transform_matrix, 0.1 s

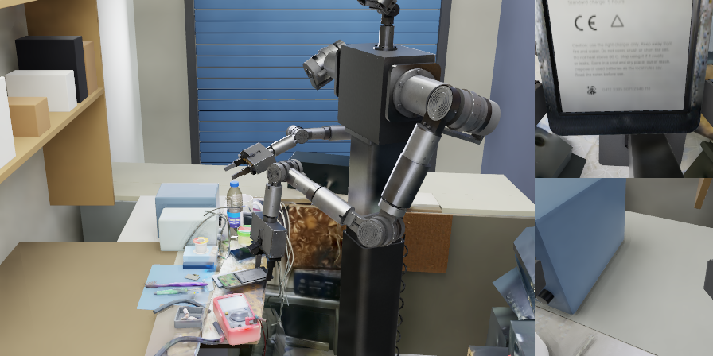R 369 -418 153, 93 1 -37, 2 -100 2, 80. L 441 133 41, 13 1 -99, 7 -100 0, 74. Camera 990 1676 927, -32 -88 -34, -94 34 0
right matrix: 0.365 0.016 0.931 0.369 0.029 -1.000 0.006 -0.418 0.930 0.024 -0.366 0.153; gripper: 0.080
left matrix: 0.989 0.065 0.132 0.441 0.064 -0.998 0.012 0.133 0.133 -0.003 -0.991 0.041; gripper: 0.074

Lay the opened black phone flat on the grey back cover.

right matrix: 0.364 0.016 0.931 0.370 0.028 -1.000 0.006 -0.418 0.931 0.024 -0.364 0.155
left matrix: 0.990 0.020 0.141 0.459 0.019 -1.000 0.007 0.088 0.141 -0.004 -0.990 0.040; gripper: 0.063
